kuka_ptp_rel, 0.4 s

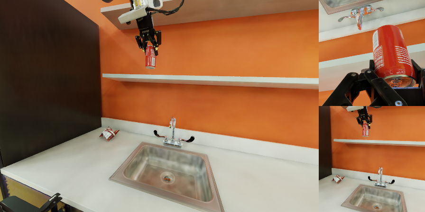R joints 7 -18 -16 -105 -7 118 4, 565 -122 603, 49 -11 -87, 24 97 1, 58. Camera 18 -328 420, 95 26 -16, 27 -96 5

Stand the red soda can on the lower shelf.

PTP_REL {A1 -1.89, A2 16.72, A3 -0.40, A4 19.09, A5 6.70, A6 -4.00, A7 -3.79}
GRIP(17.4)
